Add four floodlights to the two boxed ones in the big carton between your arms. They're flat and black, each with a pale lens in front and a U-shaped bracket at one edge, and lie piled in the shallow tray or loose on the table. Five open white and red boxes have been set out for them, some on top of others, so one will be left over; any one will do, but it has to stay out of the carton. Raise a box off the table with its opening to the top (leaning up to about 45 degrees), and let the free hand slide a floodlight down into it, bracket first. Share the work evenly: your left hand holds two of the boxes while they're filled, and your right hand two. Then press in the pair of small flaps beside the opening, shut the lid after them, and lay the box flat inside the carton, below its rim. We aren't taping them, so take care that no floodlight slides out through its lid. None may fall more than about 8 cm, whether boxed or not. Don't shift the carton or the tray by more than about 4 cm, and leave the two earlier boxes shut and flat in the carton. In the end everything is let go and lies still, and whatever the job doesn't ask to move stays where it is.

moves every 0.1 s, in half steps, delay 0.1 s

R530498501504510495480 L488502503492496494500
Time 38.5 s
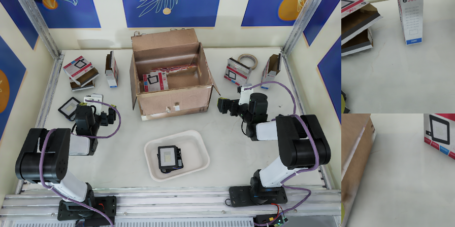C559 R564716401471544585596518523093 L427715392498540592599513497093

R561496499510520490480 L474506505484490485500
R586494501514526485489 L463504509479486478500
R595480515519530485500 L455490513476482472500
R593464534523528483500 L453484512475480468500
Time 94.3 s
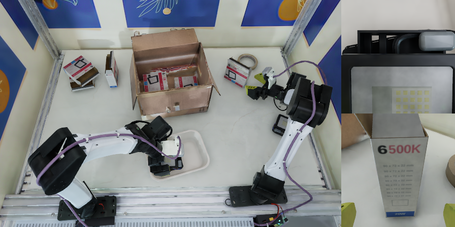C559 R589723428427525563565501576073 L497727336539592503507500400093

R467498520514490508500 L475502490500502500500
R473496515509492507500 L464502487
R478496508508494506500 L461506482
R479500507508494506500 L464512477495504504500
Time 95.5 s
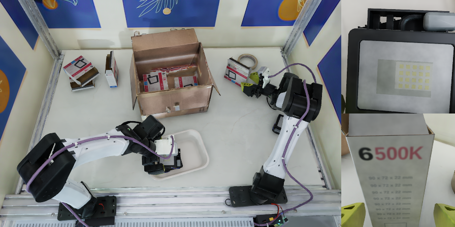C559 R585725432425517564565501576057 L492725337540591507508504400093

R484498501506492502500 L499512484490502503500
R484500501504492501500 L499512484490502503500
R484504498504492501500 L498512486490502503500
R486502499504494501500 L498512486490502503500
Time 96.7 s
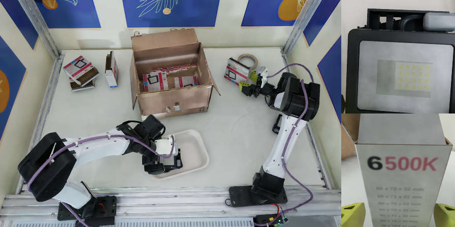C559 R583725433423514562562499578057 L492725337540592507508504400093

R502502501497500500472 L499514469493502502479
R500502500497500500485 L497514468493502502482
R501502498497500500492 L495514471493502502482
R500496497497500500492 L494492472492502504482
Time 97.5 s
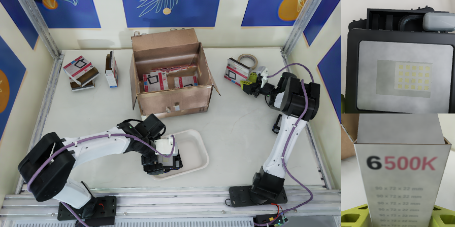C559 R583725433423514562562500578037 L491724336535594504509501400091

R508458461494496498490 L490402513535518514490
R524446440503492490490 L491414518542518515490
R525444438508492486490 L491434515539516512490
R532444426513492483490 L490436520542516515490
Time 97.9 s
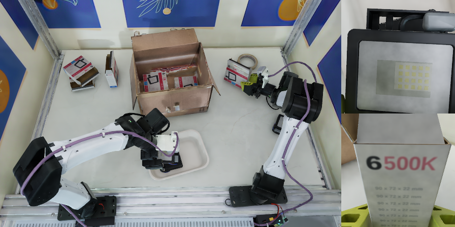C559 R583722429421517559561503579037 L490713339527595514502514401091

R523454412515490481490 L489428527548518517490
R506470424511488486490 L496432525543516510490
R501468417510490487490 L493426525544516512490
R497464409511490486490 L483424525546514516490
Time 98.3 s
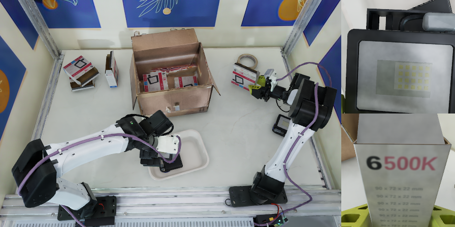C559 R588717419421521558558492581037 L488708342519594528492530405091

R497464416509492489490 L487428520540514513490
R496456411508494483490 L480412522542514515490
R491462404504494478490 L472398526543514516490
R486468403500496480490 L470396522541514516490
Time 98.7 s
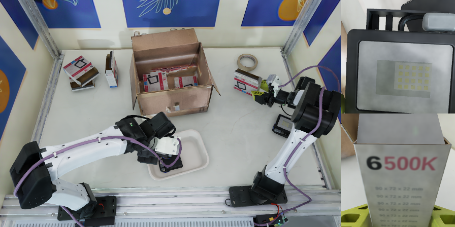C559 R588714410422525557555485582037 L486703344512591539484541410091

R485472402497496475490 L473386525540514513490
R480476398492496474490 L475384526540516513490
R473478391488494473490 L476378527540516513490
R477482409489496479490 L480394520534514509490
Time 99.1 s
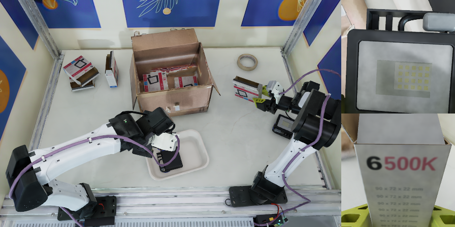C559 R586709398424534555551478583037 L484692348508586551475551418091

R469488410486492479490 L483406515531512506490
R461494407482488478490 L485418509528510504490
R451494396480486477490 L488418509526508502490
R456492407483486479490 L492422507524506498490
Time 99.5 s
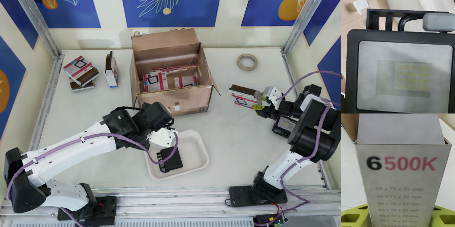C559 R583706386427546551545475586037 L482683351506581558468557424091

R451496404482484481490 L491416508525506497490
R449500400478482480490 L488416509526506500490
R445500389474482478490 L485412509527508501490
R454498403478484483490 L485418509526506500490
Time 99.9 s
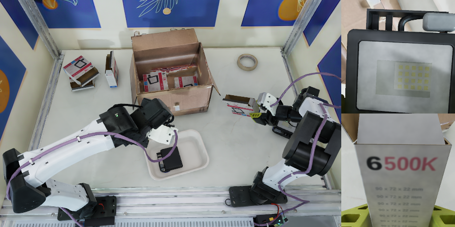C559 R578704377429555544537475590037 L482678352506578562466560427091

R452498402475482483490 L482416506529506502490
R446500400471478485490 L479410507530506503490
R443500400471476485490 L477406507530506503490
R433484410471472488490 L475394509533506503490
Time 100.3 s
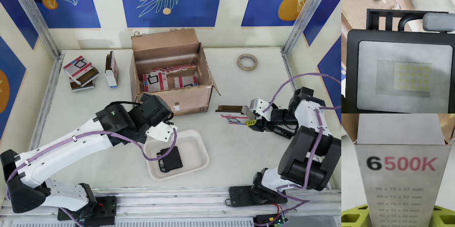C559 R571703367431564533525479594037 L481672354505575566461563432091

R426470422469472491490 L473388509535506504490
R417464441466470499490 L472396506533504503490
R416460458466472504490 L473408502530504501490
R433470466468480505490 L475424496526502500490
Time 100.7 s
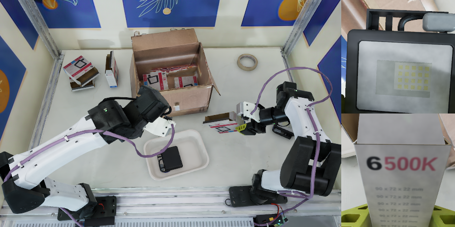C559 R558698360429569513506487599037 L480663356504569573457567439091

R432478470464482507490 L478430496524502498490
R427474474465482509490 L480428497522502497490
R419466477467478510490 L478426498524500496490
R414464477469480511490 L477424497524500496490
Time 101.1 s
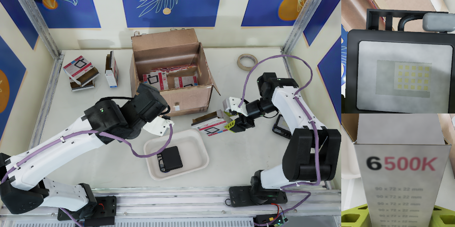C559 R545695359427568492489500599037 L479659356504566575454568443091

R413464475467482510490 L477426497524500496490
R411464471467482510490 L475426496525500497490
R437470474471488508490 L478432496522500494490
R438470472472490506490 L476430494522500494490
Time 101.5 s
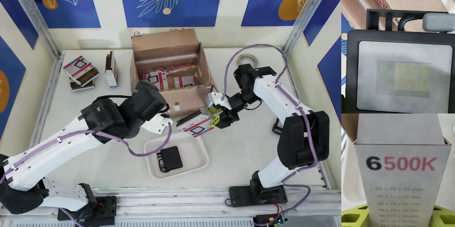C559 R532693359427565478477508597037 L478656357503563577452569445091

R435468470471490505490 L476428494522500494490
R423466468471486505490 L476426494522498494490
R438470469472490504490 L476430494523498493490
R454470472476494502490 L481448492524498496490
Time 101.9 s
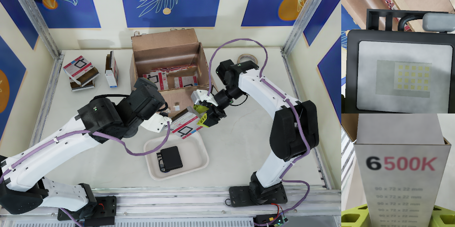C559 R521690358429562467469514594037 L477653357503561579451570447091

R464468475479498501490 L483462492522498497490
R466466476483496502490 L486472492521498499490
R470470477483498502490 L488478493520498498490
R476474479484498501490 L491478495521498496490
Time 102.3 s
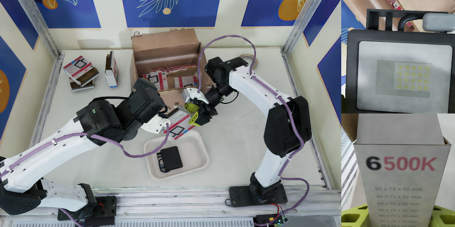C559 R514688357429560462465517592037 L477653356501559581449570449091

R482476478484498501490 L492472497521498493490
R483478479484498501490 L491468498522498492490
R486478479484498501490 L491466498522498492490
R486480479486498502490 L491468498521498493490
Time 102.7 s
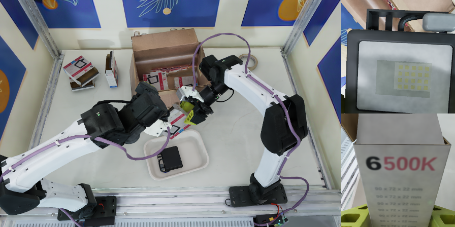C559 R510686357430559460464518591037 L477655356500558581447569450091

R486478479487498500490 L492468497519498492490
R492480478487500500490 L491466498519498492490
R498482480487500500490 L491464498517498491490
R502486481487500500490 L491464498517498491490
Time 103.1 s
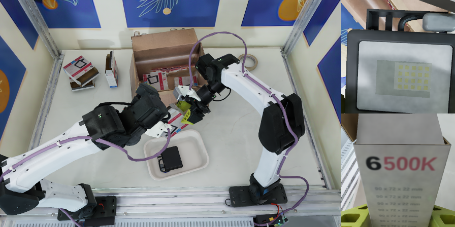C559 R508685357430559459463519591037 L477656355499557582446569451091

R502486481487500500490 L490462497519498489490
R502488481489500501490 L490462497517498491490
R502486481489500501490 L490466500515498491490
R502488484490500500490 L493476502511498493490
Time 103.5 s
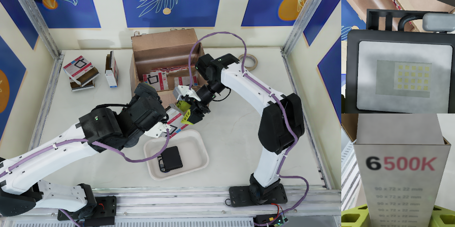C559 R508685356430558458463521590037 L476653355501554584448572454091

R503490487493500499490 L500490503507498498490
R502494491
R501496496 L503504500
L502506501
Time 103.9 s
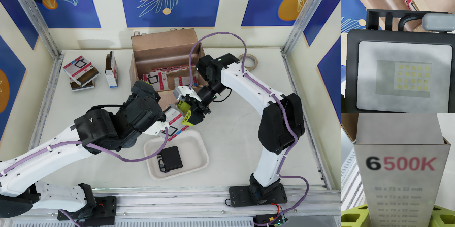C559 R508684355430557456463525590037 L476651355501550587450575457091

L502506501
L503504500
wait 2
L514504495507500488490
L525506491515498474490
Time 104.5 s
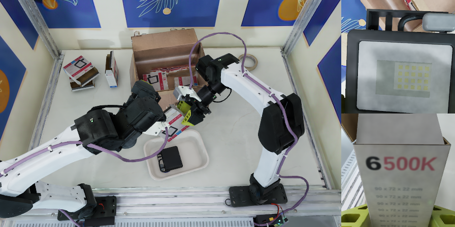C559 R508684354430556455463525589037 L476651355501550587450575457091

L523518487513498477490
L511516489509498482490
R500498500486512492490 L501500496507496485490
R500498500474524482490 L497492498504496488490
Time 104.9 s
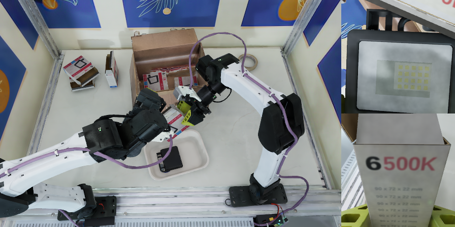C559 R508684354430556455463526589037 L480657353504547588451578461091

R500498500461534475490 L496486499503496492490
R500498500454540472490 L496486499502498494490
R499498502466530479490 L496486499
R500500503480518487490 L497488500
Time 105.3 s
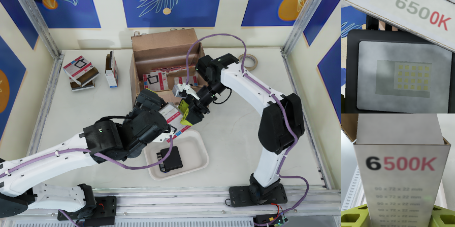C559 R508683354431556455480545587037 L479657353504546589452579461091

R500500503515490509490 L498488499
R500500503548466530490 L498490499
R500498503546466528490 L500492497501500493490
R500498503534476521490 L502496497502498491490
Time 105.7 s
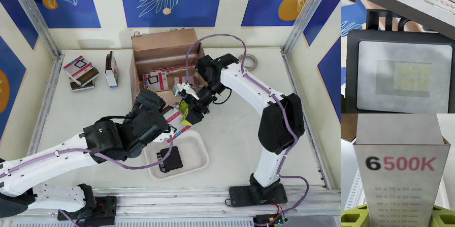C559 R508683354431556455477542588037 L479657353504546589452579461091

R500498503522486514490 L505504496502498491490
R500498503514492508490 L508512496502498491490
R500500503511494506490 L508524496501498493490
R500498503509496505490 L508534496
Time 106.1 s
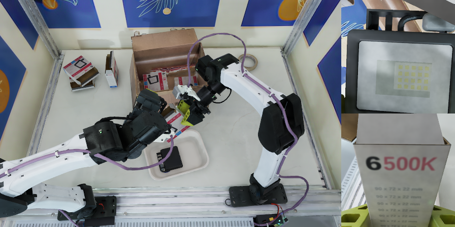C559 R508683354431556455469532589037 L480657353505546589454580462091

R500500503508498503490 L511540496501498498490
R500500503505498504490 L514544495500498500490
L515546494
L515550494500496503490
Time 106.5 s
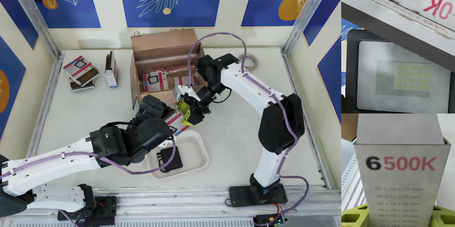C559 R508683354430556455466529590037 L482663352506546588454580461091

L506542495494502518490
L495532496486508535490
L493526502483512545490
L494522505478514554490
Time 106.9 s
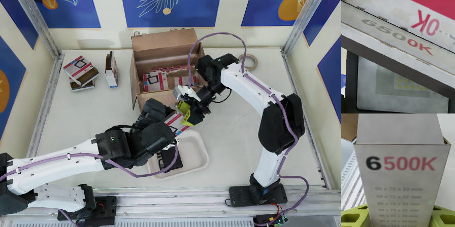C559 R508684354431557456466528590037 L483666351505547588452579461091

L501522506476516557490
L504520508475516559490
L504518508478514551490
L502514507481510541490
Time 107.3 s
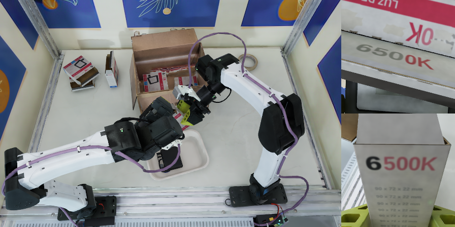C559 R508683354430556456465528590037 L486665352501553584435565460091

L499514507484508533490
L499512507485506529490
L499514507488504526490
L496510502494502518490
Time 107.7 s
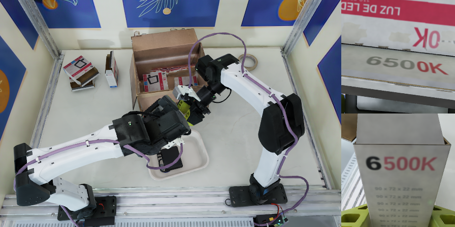C559 R508683354430556455465528590037 L489665354498557582428556460091

L492506497498502509490
L491506495499500507490
L490508497499500507490
L488508499499500507490
L488508499498500509490
L488508499498500509490
L487508500499500507490
L488508499499500507490
L488506499499500507490
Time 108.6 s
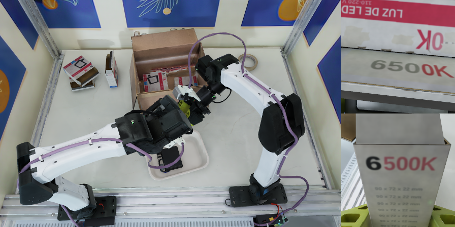C559 R508683354430556455465528590037 L489665354498557582427555460091

L491500498
L493498499
L493498499
L493500499
L496500499
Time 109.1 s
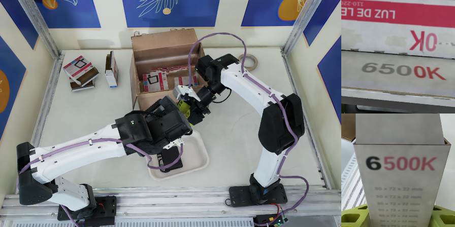C559 R508683354430556455466528590037 L488666354497557582426554460091

hold
hold
hold
hold
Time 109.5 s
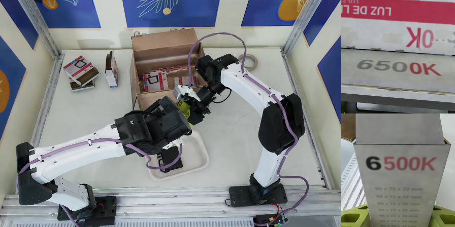C559 R508683354430556455466528590037 L488665354496557582425553460091

hold
L500500500500500500514
hold
hold
hold
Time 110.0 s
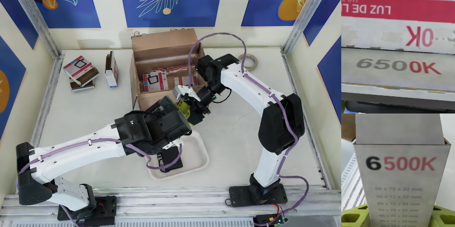C559 R508684354430556456466529590037 L487665354496556582425553460093

R496498505508498503490 L486480492494504498500
R489494511513496510490 L472458484490506497500
R487492517516494512490 L466444479488510496500
R484492523525488517490 L492462478482520484500
